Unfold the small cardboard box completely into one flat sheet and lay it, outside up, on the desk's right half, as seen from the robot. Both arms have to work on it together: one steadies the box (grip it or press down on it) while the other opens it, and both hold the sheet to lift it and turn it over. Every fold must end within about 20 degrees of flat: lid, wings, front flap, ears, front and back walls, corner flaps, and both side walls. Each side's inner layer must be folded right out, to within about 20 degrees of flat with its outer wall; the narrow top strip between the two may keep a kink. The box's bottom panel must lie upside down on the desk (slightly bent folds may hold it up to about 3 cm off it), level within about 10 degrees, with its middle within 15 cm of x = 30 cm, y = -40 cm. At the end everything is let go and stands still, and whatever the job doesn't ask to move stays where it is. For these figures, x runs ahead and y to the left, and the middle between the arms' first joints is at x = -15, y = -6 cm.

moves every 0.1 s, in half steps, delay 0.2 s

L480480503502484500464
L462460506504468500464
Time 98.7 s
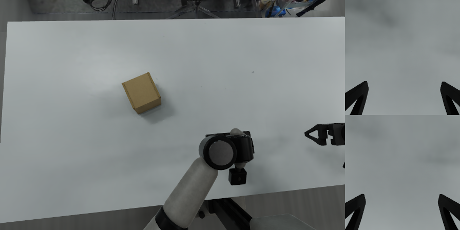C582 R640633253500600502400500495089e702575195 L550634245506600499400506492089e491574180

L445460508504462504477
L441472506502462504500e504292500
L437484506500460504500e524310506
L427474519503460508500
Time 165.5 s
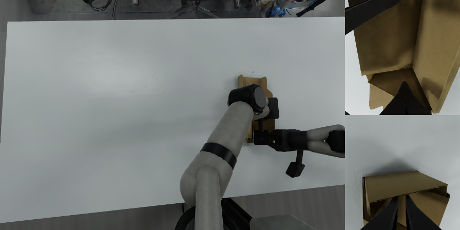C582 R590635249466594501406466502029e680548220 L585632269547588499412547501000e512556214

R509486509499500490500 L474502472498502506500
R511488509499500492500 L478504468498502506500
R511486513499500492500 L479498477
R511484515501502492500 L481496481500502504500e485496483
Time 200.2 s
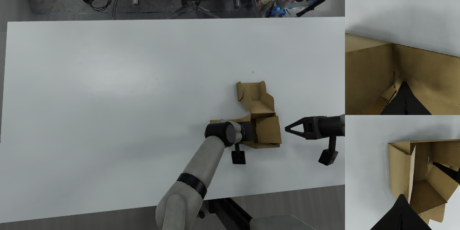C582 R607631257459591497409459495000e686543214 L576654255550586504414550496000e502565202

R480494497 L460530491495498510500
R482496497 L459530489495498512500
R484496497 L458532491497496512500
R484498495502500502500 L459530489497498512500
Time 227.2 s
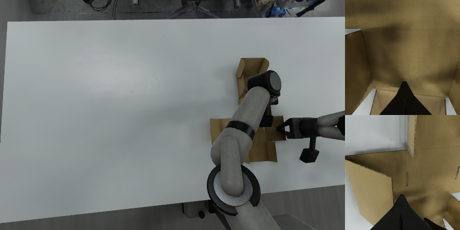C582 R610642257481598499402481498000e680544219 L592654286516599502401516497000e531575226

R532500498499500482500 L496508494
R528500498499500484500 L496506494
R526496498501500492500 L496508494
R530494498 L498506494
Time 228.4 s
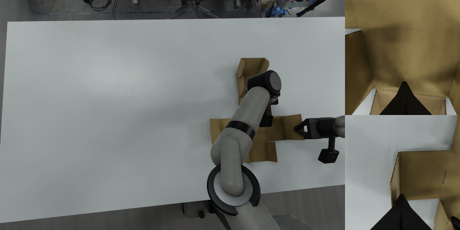C582 R627640257489599499401489497000e684539213 L592654286516599502401516497000e531575226

R526502502499502510500 L496508494
R528502502501500516500 L496508494
R534504504501502518500 L496508494
R524502504499502512500 L496506494
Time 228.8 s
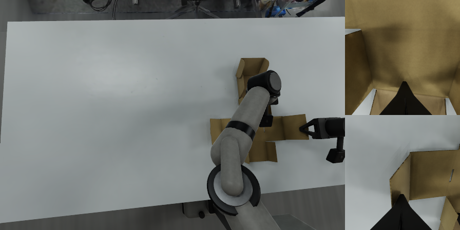C582 R632641257481598499402481496000e686539210 L592654286516599502401516497000e531575226

R520504503499502516500 L496506494
R520504505500500524500 L498508494
R524506504501502516500 L498506494
R502504500 L496508494
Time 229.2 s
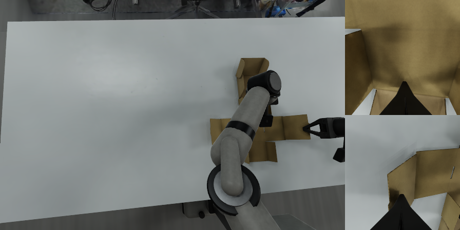C582 R636642257468595498405468496000e689540208 L592654286516599502401516497000e531575226

R474496500 L498508494
R462494502 L496508494
R458496501 L496506494
R462496502 L496506494
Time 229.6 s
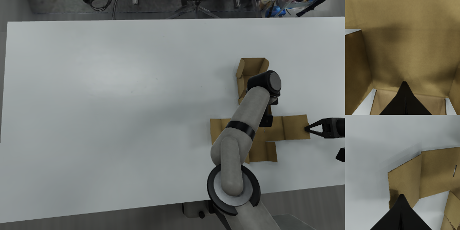C582 R635642257466594498406466498000e689541208 L592654286516599502401516497000e531575226

R474496500 L498508494
R474498500 L498506494
R472502502 L496508494
R462502500 L496508494
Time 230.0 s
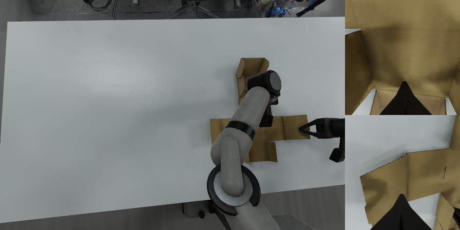C582 R631642257466594498406466498000e688542209 L592654286516599502401516497000e531575226

R460504495 L498506494
R462504496 L496508494
R474504496 L496508494
R476508496 L496508494
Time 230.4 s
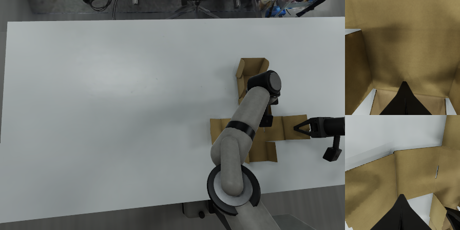C582 R624643258466594499406466498000e687543211 L592654286516599502401516497000e531575226

R472512496 L496508494
R468512496 L496508494
R468512494 L496508494
R472510494 L496506494
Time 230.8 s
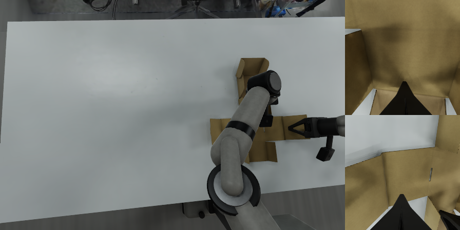C582 R620644258466594499406466497000e686544213 L592654286516599502401516497000e531575226

R474510494 L496508494
R482512495 L498508494
R488516495498500502500 L498506494
R494518498500500504500 L496506494
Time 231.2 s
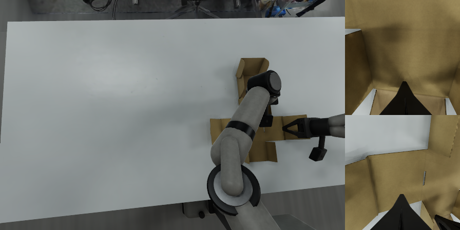C582 R616646257465594499406465497000e685546215 L592654286516599502401516497000e531575226

R496518500 L496508494
R496514502500500504500 L496506494
R494510502 L496506494
R496510502 L498508494
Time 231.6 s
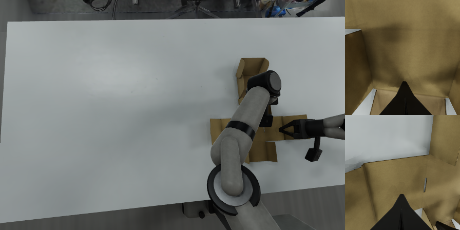C582 R616649256464593498407464497000e684549216 L592654286516599502401516497000e531575226

R494508502502500504500 L498506494
R494508502 L496508494
R496508504 L496508494
R498508506 L496508494
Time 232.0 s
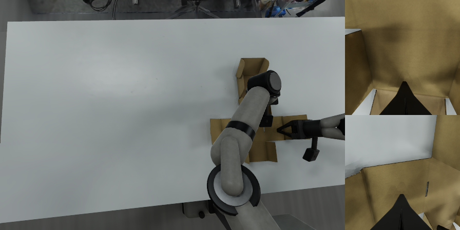C582 R615652256462592497408462497000e684550217 L592654286516599502401516497000e531575226

R494508506 L496508494
R494508504 L496508494
R494508504 L496508494
R496508506 L496508494
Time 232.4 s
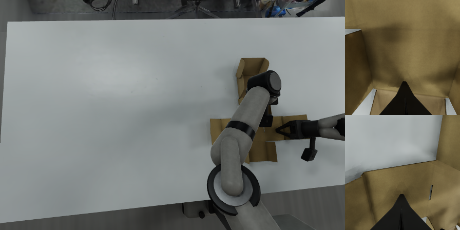C582 R615654256462593498408462497000e684551217 L592654286516599502401516497000e531575226

R496508506 L496506494
R496508504 L496506494
R496506504 L498508494
R496506506 L498508494
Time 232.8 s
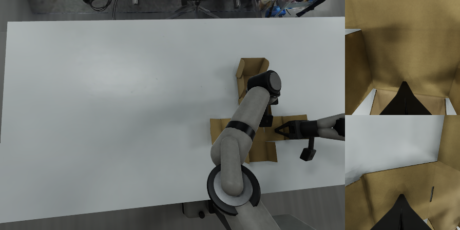C582 R615654256461592497408461497000e684552217 L592654286516599502401517497000e531575226

R496506504 L496506494
R496506504 L496508494
R498506504 L498508494
R496506504 L498506494
R496506504 L496506494
R496506504 L498488494
R496506504 L498470494
R498506504 L483472477499500490500
R498506504 L464478468503498478500
R500506504 L431496477503496484500
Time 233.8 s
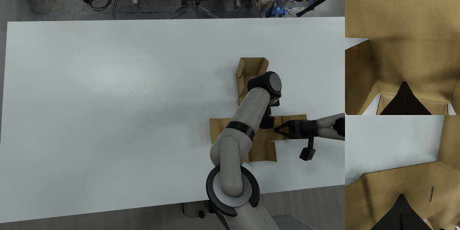C582 R615654256461592498408461497000e684552217 L593652283519598500402519499000e528574224

R498506504 L413512488
R498506502 L420508497
R498504502 L438506500
R500504502 L448508503
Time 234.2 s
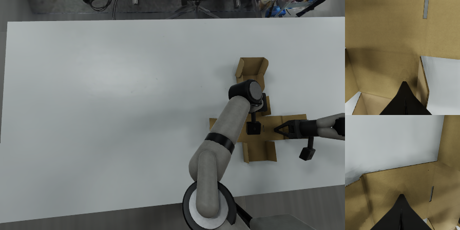C582 R615654256461592498408461497000e684552217 L579653279526597501403526497000e519573219

R500506500 L462510502
R500506500 L474508500
R500504500 L514496505504496502500
R500504500 L543490511506492502500
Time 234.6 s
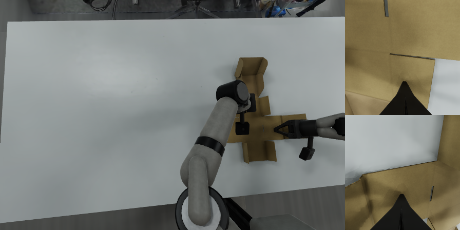C582 R614654257461592498408461497000e683552217 L574654279527596501404527498000e516573217

R500504500 L555486514508494503500e508516503
R500504500 L562480526508496499500e519520511
R500504500 L564480540510494497500
R500504500 L547480545510494499500
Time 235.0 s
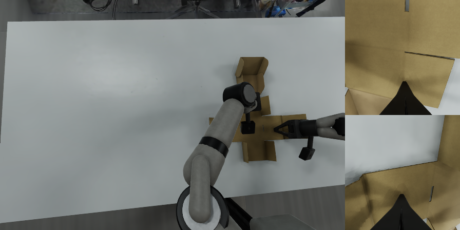C582 R614654257461592498408461497000e683552217 L581653282526596506404526495000e518574218

R500504500 L528484558510494501500
R500504500 L515490573510492503500
R502504500 L514488567510494501500
R500504500 L504490560510496499500
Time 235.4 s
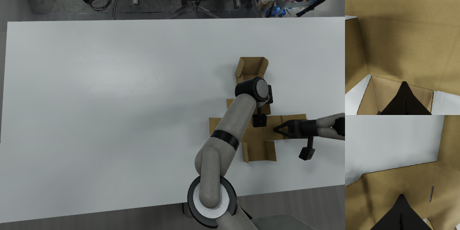C582 R614654257461592498408461497000e683552217 L587652293525596513404526490000e525577222

R500504500 L490492565510496499500
R500504500 L482492557508496501500
R500506500 L466492526
R500504500 L450492505e477500490
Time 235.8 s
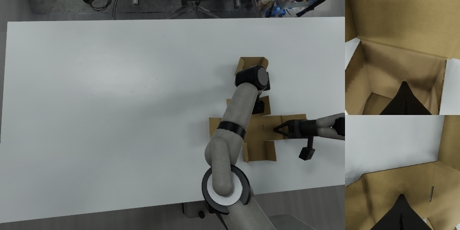C582 R614654257461592498408461497000e683552217 L584653304523595520404526487000e530578225

R502504500 L444494504e473500488
R500504500 L442506502
R500504500 L458514495
R500504500 L470510498
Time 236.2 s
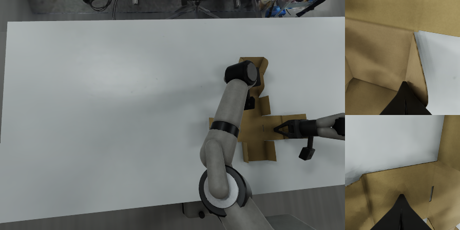C582 R614654257461592498408461497000e683552217 L576653305524595521404527488000e529578225

R500504500 L476506500
R500504500 L504496496
R502504500 L530486494
R502504500 L553474493
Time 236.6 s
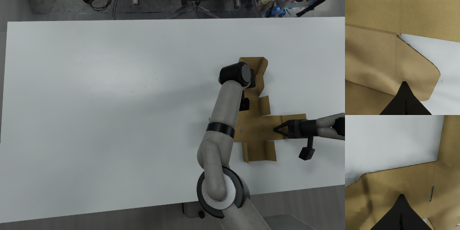C582 R614654257461592498408461497000e683552217 L574654305526594521405528490000e528578224

R500504500 L564468498
R502504500 L555440516510494499500
R500504500 L540416531518488497500
R500504500 L524410556522486497500
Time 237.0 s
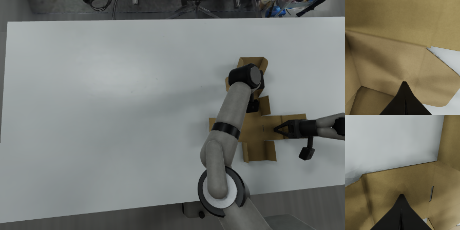C582 R614654257461592498408461497000e683552217 L585650303525594521405528487000e529578225

R502504500 L505430572520484499500
R502504500 L505456580518486499500
R502506500 L509472581516488499500
R500504500 L512480561512492497500
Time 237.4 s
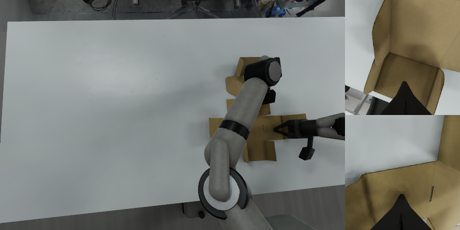C582 R614654257461592498408461497000e683552217 L587638315522591536406530482000e530576226

R500504500 L510506533508498499500e527512510
R502504500 L507532514e522522503
R502504500 L506556500
R500504500 L507568492
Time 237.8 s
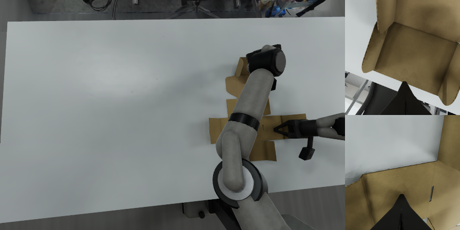C582 R614654257461592498408461497000e683552217 L588639325521588543407532480000e537577229

R502506500 L508546497
R502504500 L508528499
R502504498 L506522500
R500504500 L502526502
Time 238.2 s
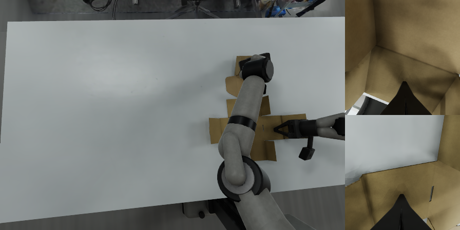C582 R614654257461592498408461497000e683552217 L588651323522589541407532481000e540581229

R500504500 L488502499
R500504498 L474476496
R502504498 L446476498
R502504498 L420488503
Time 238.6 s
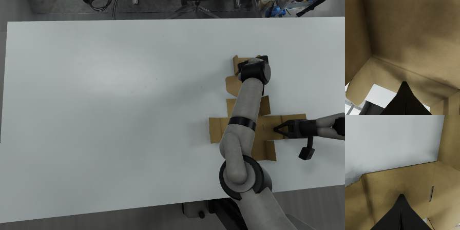C582 R614654257461592498408461497000e683552218 L588652322524588541408534482000e540582228

R502506498 L422494501
R502504498 L440500502
R502504498 L454508505
R502504498 L466510504
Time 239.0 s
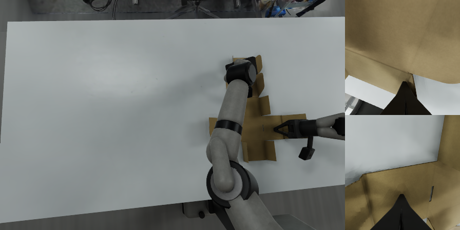C582 R614654257461592499408461497000e683552218 L575653321523588541408533481000e534581226

R502506498 L468510502
R502506498 L505498488496500504500
R502504498 L534492476492504503500
R502504498 L548488471492504501500
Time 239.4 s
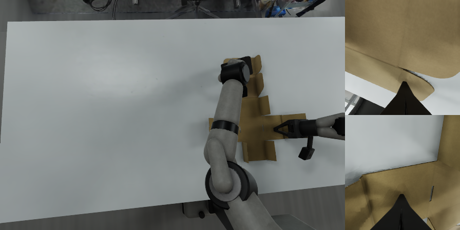C582 R614654257461592499408461497000e683552218 L573654322524588542408534481000e533581226

R502504498 L547486457492506499500e479516483
R502504498 L538486440492506501500
R502504498 L520492439492506503500
R502504498 L508498438492504503500
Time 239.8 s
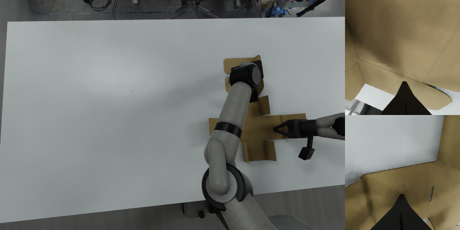C582 R614654257461592499408461497000e683552218 L584651313525590535407532484000e530583224

R502504498 L510492437494504502500
R502504498 L510490437494504502500
R502504498 L504494436494504502500
R502504498 L502494434494504502500
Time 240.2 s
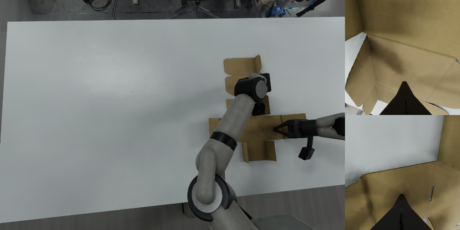C582 R614654257461592499408461497000e683552218 L588651299526592529406531487000e523584218

R502504498 L502496434492504501500
R502504498 L502496432492504501500
R502504498 L502494432492504501500
R502504498 L500494434492504503500
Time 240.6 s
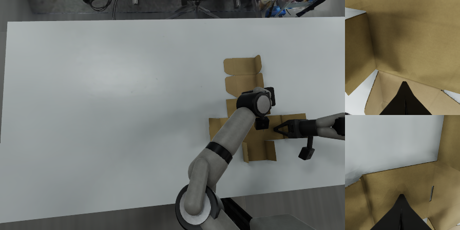C582 R614654257461592499408461497000e683552218 L590651286527593524405530489000e516584213

R502504498 L498496434494504504500e472502470
R502504498 L499496430494504502500e472502468
R502504498 L499500430492504501500
R502504498 L494500433492504503500
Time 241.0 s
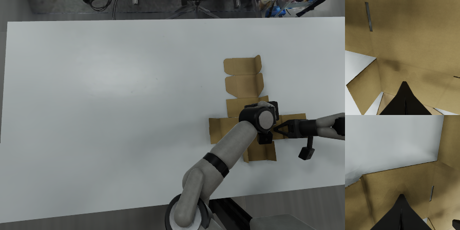C582 R614654257461592499408461497000e683552218 L591650271527595518405529491000e511583208

R502504498 L497496430492506501500
R502504498 L497496430492504501500
R502504498 L492498431492504501500
R502504498 L495498429492504501500
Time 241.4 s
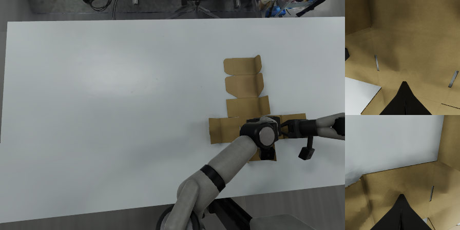C582 R614654257461592499408461497000e683552218 L592650257527596512404528494000e507582203

R502504498 L494498431492504501500
R502504498 L488500431492506503500
R502504498 L480500433492506503500
R502504498 L478500438494504504500
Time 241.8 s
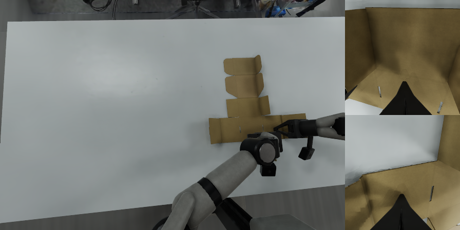C582 R614654257461592499408461497000e683552218 L591651243527596505404528496000e503579198

R502504498 L460502465
R502504498 L447502490
R502504498 L444502502
R502504498 L456498501
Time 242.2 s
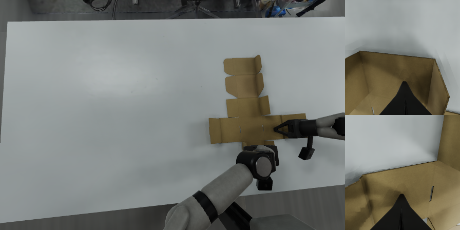C582 R614654257461592499408461497000e683552218 L584652234526597501403526496000e499575193

R502504498 L476496500
R502504498 L478498503
R502504498 L480500503
R502504498 L480500503
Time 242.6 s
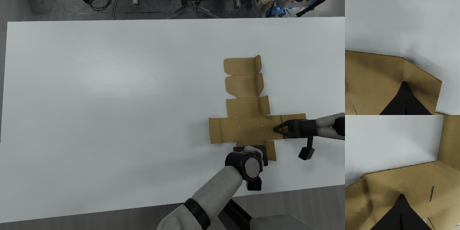C582 R614654257461592499408461497000e683552218 L578653234526597501403526496000e497571190

R502504498 L482502501e498478502
R502504498 L484502501e500478504
R502504498 L482498507
R502504498 L485498509
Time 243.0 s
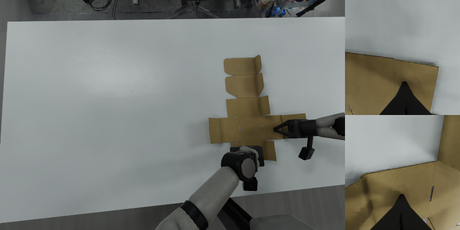C582 R614654257461592499408461497000e683552218 L576654233526596500404526497000e496569190

R502504498 L488500507
R502504498 L486502505
R502504498 L484504505
R502504498 L484502505
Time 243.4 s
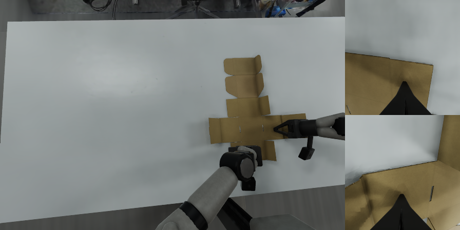C582 R614654257461592499408461497000e683552218 L575654234527596501404527497000e496568190

R502504498 L484502505
R502504498 L484502507
R502504498 L484502507
R502504498 L484502505
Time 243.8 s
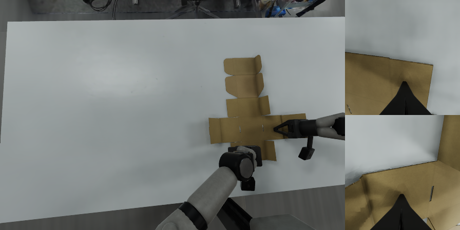C582 R614654257461592499408461497000e683552218 L575654234528596501404528497000e496568190

R502504498 L486502505
R502504498 L484502505
R502504498 L488502503
R502504498 L488502503
R502504498 L488504501
R502504498 L488504501
R502504498 L487494509500500500500
R502504498 L487484517
R502504498 L488476523500498498500
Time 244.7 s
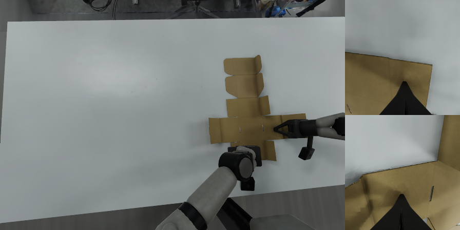C582 R614654257461592499408460497000e683552218 L575654234528596501404528498000e496567190

R502504498 L499468522
R502504498 L503468520500500494500
R502504498 L501470518500500494500
R502504498 L503478512
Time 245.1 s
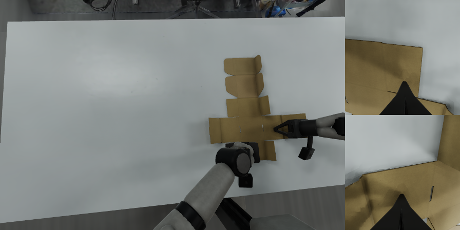C582 R614654257461592499408460497000e683552218 L572650238528596501404528496000e496565190

R502504498 L505482516500500494500
R502504498 L504486524501500492500
R502504498 L504484532501500492500
R502504498 L510482529501502492500
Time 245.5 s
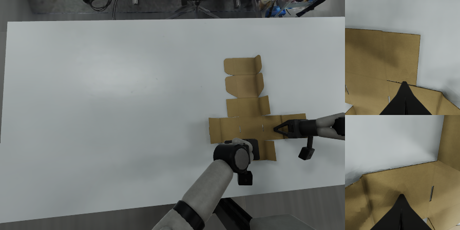C582 R614654257461592499408460497000e683552218 L569649242529596501404529495000e496564191

R502504498 L512482529501502492500
R502504498 L510482531501502492500
R502504498 L510484525501502492500
R502504498 L513492523503502490500
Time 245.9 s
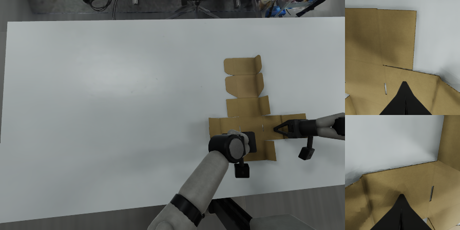C582 R614654257461592499408460497000e683552218 L568648247531595501405531495000e496564193

R502504498 L511500523501502490500
R502504498 L508506527501500492500
R502504498 L508508525501500492500
R502504498 L513508523501502492500
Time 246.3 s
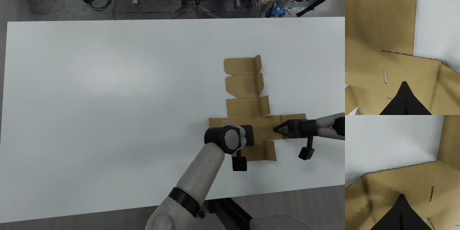C582 R614654257461592499408460497000e683552218 L567648253535594502406535495000e497566195

R502504498 L511506523501502492500
R502504498 L513512513500502494500
R502504498 L514520503
R492500497 L516518497
